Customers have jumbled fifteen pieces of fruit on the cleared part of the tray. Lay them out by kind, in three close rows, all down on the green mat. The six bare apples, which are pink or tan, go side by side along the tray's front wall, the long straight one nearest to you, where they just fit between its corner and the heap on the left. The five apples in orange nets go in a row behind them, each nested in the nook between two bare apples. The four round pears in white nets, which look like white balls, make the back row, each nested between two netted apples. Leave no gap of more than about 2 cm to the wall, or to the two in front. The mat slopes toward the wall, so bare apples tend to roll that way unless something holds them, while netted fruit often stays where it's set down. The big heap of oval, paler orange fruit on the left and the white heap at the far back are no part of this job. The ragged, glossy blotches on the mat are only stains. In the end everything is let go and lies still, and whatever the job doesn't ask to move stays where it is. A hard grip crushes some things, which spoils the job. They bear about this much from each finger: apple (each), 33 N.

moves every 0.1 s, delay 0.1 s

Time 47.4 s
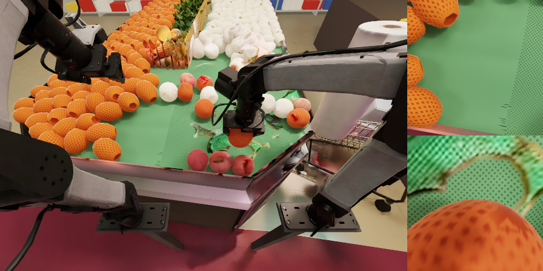C550 R526612342502599514600498493079 L429560350499588547600501501094

R489493513507500503500
R489493513507500503500
R490493512506500503500
R493493511505500502500
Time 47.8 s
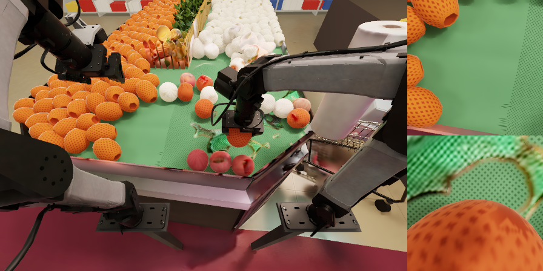C550 R524612342501599516600500493079 L429560350499588547600501501094

R496494509504500501500
R497494508504500500500
R498494506
R498495505
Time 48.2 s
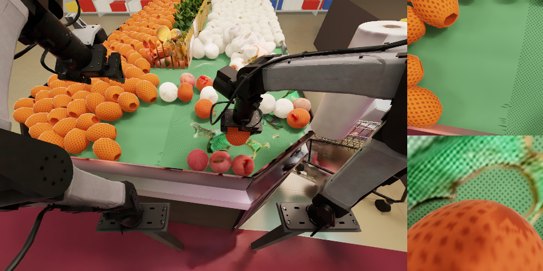C550 R523611344500598518600501493079 L429560350499588547600501501094

R499497503
hold
hold
hold
